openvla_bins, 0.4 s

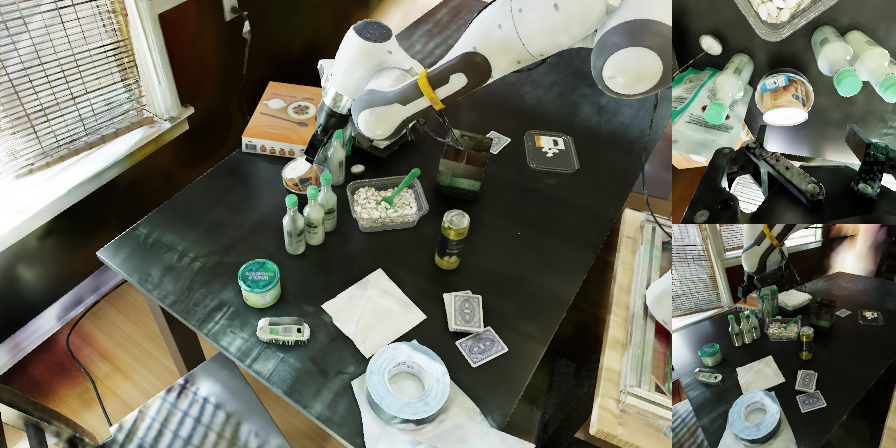R -39 -169 1200, -30 49 82, -44 69 -58, 88. Camera 955, 0 -68 -73

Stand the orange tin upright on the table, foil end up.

121 129 134 132 126 129 254
